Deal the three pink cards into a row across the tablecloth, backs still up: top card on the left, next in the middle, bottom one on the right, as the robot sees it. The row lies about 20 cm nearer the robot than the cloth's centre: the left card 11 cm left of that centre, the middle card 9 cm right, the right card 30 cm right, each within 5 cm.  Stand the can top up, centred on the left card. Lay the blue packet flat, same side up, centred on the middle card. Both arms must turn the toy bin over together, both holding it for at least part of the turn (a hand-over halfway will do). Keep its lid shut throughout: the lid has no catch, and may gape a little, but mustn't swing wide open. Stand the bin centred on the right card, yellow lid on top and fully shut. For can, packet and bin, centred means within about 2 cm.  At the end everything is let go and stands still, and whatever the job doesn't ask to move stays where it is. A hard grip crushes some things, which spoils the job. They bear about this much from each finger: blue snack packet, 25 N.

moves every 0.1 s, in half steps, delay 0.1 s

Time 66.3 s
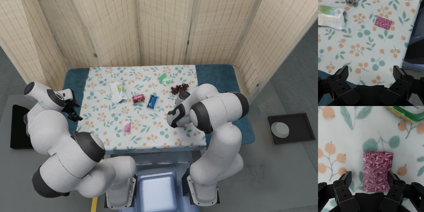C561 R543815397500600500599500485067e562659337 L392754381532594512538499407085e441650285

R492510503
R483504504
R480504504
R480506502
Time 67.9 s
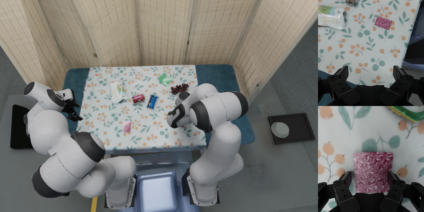C561 R543815397500600500599500485067e562659338 L392754381532594512538499407085e441650285

hold
hold
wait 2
R500502502500500500479
R500504502500500500479
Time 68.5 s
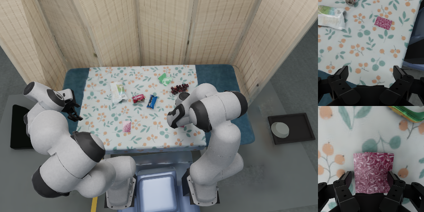C561 R543816397500600500599500485065e562660338 L392754381532594512538499407085e441650285

R500502500500500500483
R500502498500500500493
R498504498500500500494
R498504498500500500494
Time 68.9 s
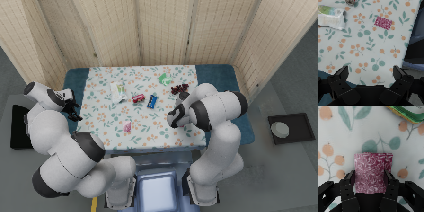C561 R543816397500600500599500485052e562659338 L392754381532594512538499407085e441650285

R498490498
R500478498
R500462498
R500452498
R500470496
R500490496
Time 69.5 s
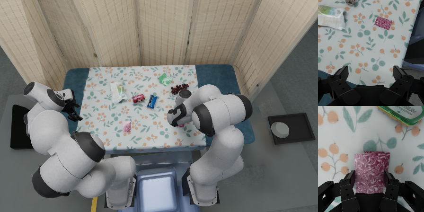C561 R543809397500600500599500485052e563657333 L392754381532594512538499407085e441650285

R500504498
hold
hold
hold
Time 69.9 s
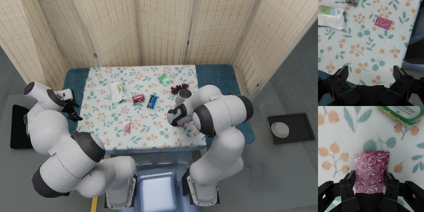C561 R543809397500600500599500485052e564656332 L392754381532594512538499407085e441650285

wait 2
R471498493500496500490
R441498488500492500490
R402496480500488500490
R388496479500488500490
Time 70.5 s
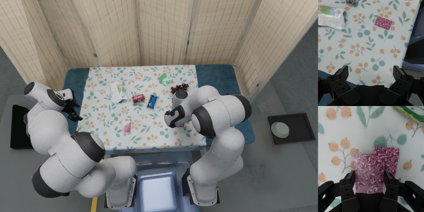C561 R534808395500600500599500490052e562656331 L392754381532594512538499407085e441650285

R381498480500488500490
R381500480498486500490
R389508483498488500490
R397512484500490500490
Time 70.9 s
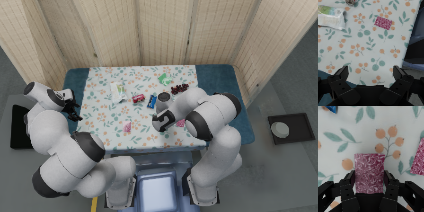C561 R510808390500600500600500500052e555658332 L392754381532594512538499407085e441650285

R441532492500494500490
R480544498
R507540507
R501524506
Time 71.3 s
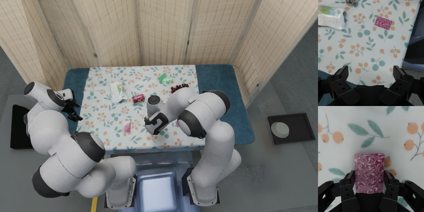C561 R500814388500600499600500503052e549662336 L392754381532594512538499407085e441650285

R494506501
R496506502
R502508500
R500506502
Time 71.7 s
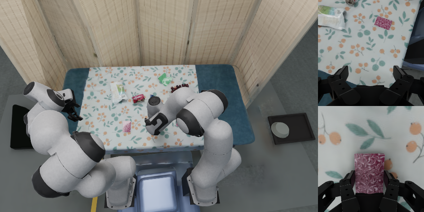C561 R500816388500600499600500504052e547663338 L392754381532594512538499407085e441650285

hold
hold
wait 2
R500500502500500500515
R500500502500500500515
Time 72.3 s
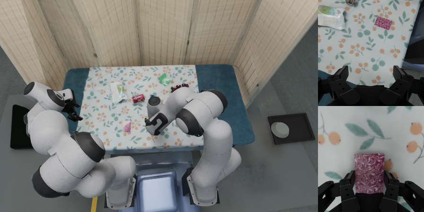C561 R500816388500600500600500504053e547664338 L392754381532594512538499407085e441650285

R500500500500500500514
R500500500500498500505
R500474500
R500446500
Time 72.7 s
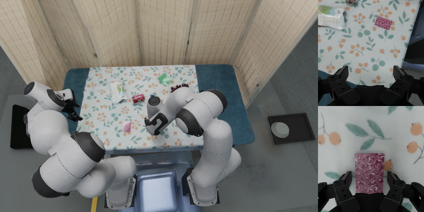C561 R499816389500600500600500504067e548663337 L392754381532594512538499407085e441650285

R532424503500504500500
R564426504500508500500
R599464512500510500500
R605494513498510500500
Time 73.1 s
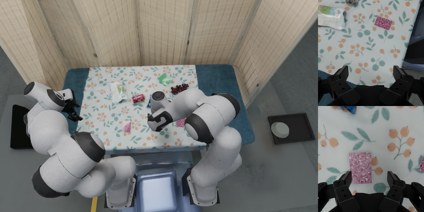C561 R508803391500600500600500500067e555657329 L392754381532594512538499407085e441650285

R607508515498510500500
R607504519500510500500
R599496516502510500500
R589500511502508502500
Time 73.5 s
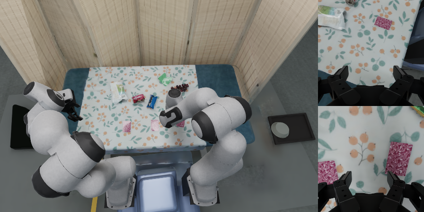C561 R530803394501600500600499492067e562654327 L392754381532594512538499407085e441650285

R569500509500506502500
R558500508500506500500
R536498506
R524498500
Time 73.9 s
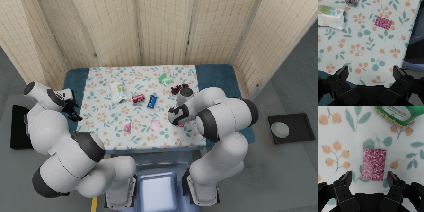C561 R544804397500600500599500486067e566654326 L392754381532594512538499407085e441650285

R512498499
R504498498
hold
hold
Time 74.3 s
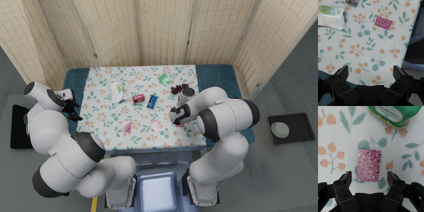C561 R547804397500600500599500486067e566654327 L392754381532594512538499407085e441650285

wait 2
R500518500500504502500
R500536502500508502500
R500546504500508500500
R497536506
R498520504
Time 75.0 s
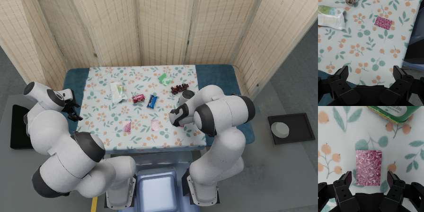C561 R547810397500600500598500482067e565656332 L392754381532594512538499407085e441650285

R500516502
R502518502
R500520502
R500518502
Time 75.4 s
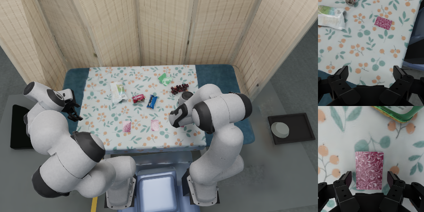C561 R546814397500600500598500482067e564658336 L392754381532594512538499407085e441650285

R500516502500502500500
R500514504
R500508504
R502504502
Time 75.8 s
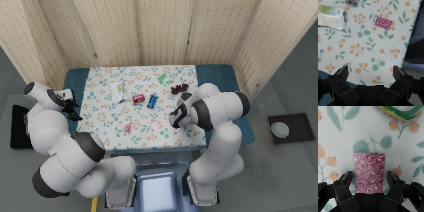C561 R546816397500600500598500482067e563659338 L392754381532594512538499407085e441650285

hold
hold
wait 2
R500502500500500500479
R500502500500500500479
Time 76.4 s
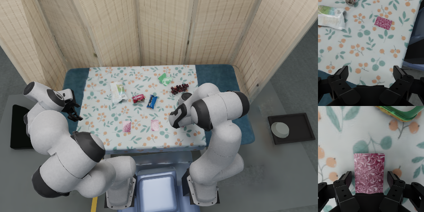C561 R546816397500600500598500481065e563660339 L392754381532594512538499407085e441650285

R500502500500500500483
R500502500500500500493
R500502500500500500494
R500502500500500500494
R500494500500500500494
R500486500
R500474500
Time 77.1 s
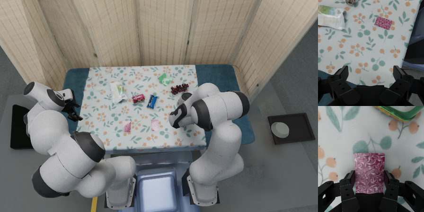C561 R547816397500600500598500481052e563659338 L392754381532594512538499407085e441650285

R500466498
R500476498
R500492498
hold
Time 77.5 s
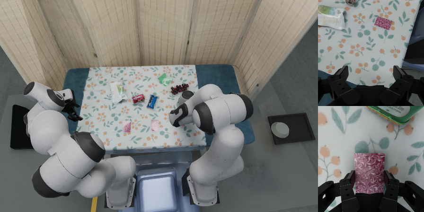C561 R547812397500600500598500481052e564657334 L392754381532594512538499407085e441650285

hold
hold
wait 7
R511498487500484500490
R524496478498470500490
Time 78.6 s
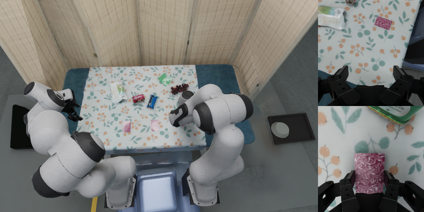C561 R547812397500600500599500484052e565657334 L392754381532594512538499407085e441650285

R531506475500470500490
R526518483500474500490
R509524491500486500490
R502522498
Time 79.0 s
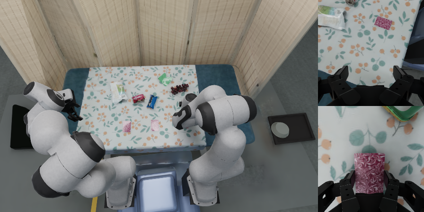C561 R552813392500600499600500503052e567656333 L392754381532594512538499407085e441650285

R497512506
R500510502
R500506502
R500504502
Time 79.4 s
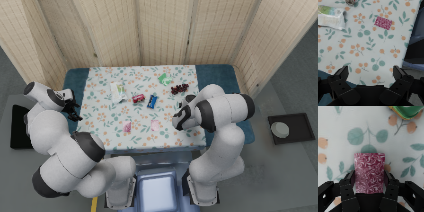C561 R552816392500600499600500504052e566658336 L392754381532594512538499407085e441650285

hold
hold
hold
hold
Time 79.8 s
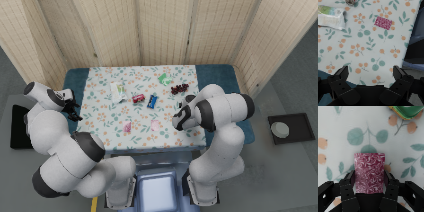C561 R552816392500600499600500504052e566658337 L392754381532594512538499407085e441650285

hold
hold
R500500500500500500533 L522512520502500500493
R500500500500500500533 L544526539502500500493
R500500500500500500531 L576548566500500500495
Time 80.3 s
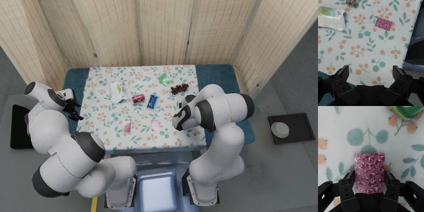C561 R552816392500600499600500504059e566658337 L395755383532594513538500407080e440650286

R500500500500500500521 L587556575
R500466502500500500512 L590558581
R500434502 L589556579
R505412513500526500500 L587554577
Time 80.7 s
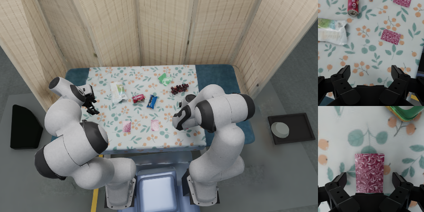C561 R552813393500600500600500504085e567657334 L413766398532594512537499407078e441650298

R512420523500552500500 L589554579
R515452536498560500500 L588554581
R514468538498560500500 L588554581
R513476535498562500500 L588554581
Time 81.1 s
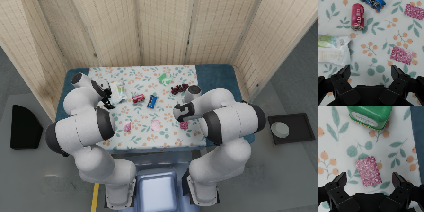C561 R554799399500600500595500468085e570652322 L432778414532594512537499407078e444652315

R511478535500562500500 L588552581
R512478537500562500500 L581550574
R512478537500562500500 L573544570
R513476535498562500500 L557534556
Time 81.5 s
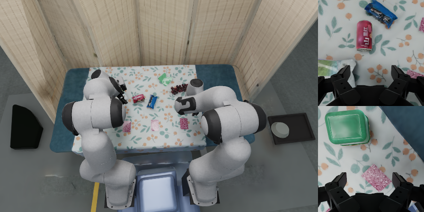C561 R557794407500600501569500428085e570652323 L450789429532594512537499407078e450658331

R510476537498562500500 L548528547
R512476537498562500500 L531518529
R512478537498560500500 L522512520
R512478537500560500500 L509504509
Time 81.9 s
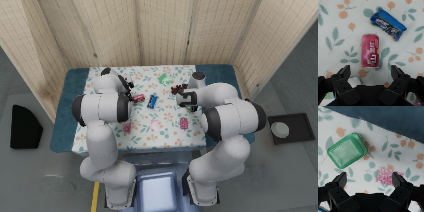C561 R560789415500600500529500404085e571653325 L459795437532594512537499407078e453662340

R510478537500562500500 L502500504
R512478537500562500500
R512476537498562502500
R511478535498556502500
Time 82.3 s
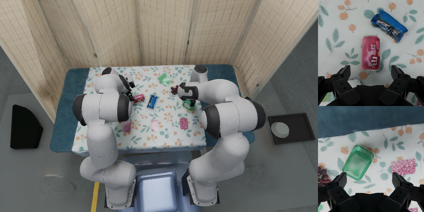C561 R562785423500600501482501402085e571654327 L459795438532594512537500407078e453663340

R507480531498550500500
R506486525500542500500
R504486519500534500500
R505490511498522500500
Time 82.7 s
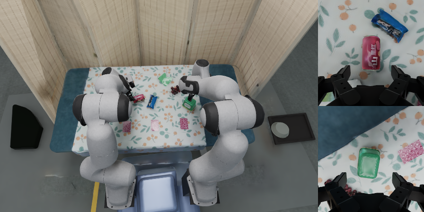C561 R564781429500600501449501414085e571655330 L459795438532594513538500407078e453663340

R501494508498514500500
R498498504500506500500
hold
hold
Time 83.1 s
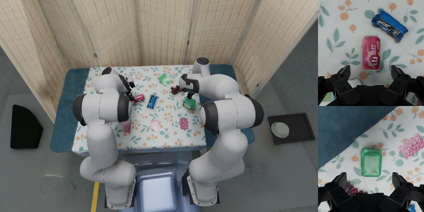C561 R565780431501600500442500419085e571655331 L459795438532594513538500407078e453663340

hold
hold
hold
hold
hold
